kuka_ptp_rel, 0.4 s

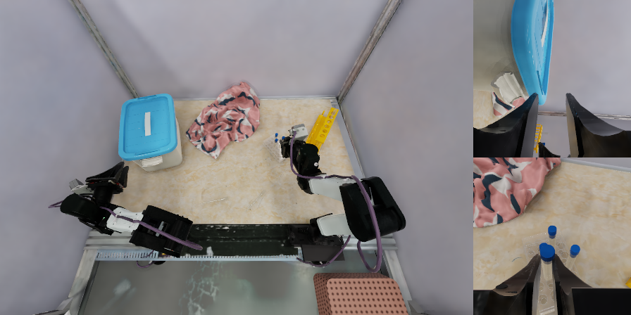R joints 16 80 21 50 0 0, 373 -203 136, 95 27 -17, 27 -96 -1, 11. L joints 74 47 14 24 71 -81, 216 423 215, 100 5 -7, 7 -1 100, 28. Camera -108 -23 859, 48 3 -87, 0 -100 -3

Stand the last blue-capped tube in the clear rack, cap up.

R: PTP_REL {A1 -0.64, A2 6.03, A3 -1.11, A4 6.38, A5 -0.79, A6 -0.16}
R: GRIP(0.0)
L: GRIP(28.7)
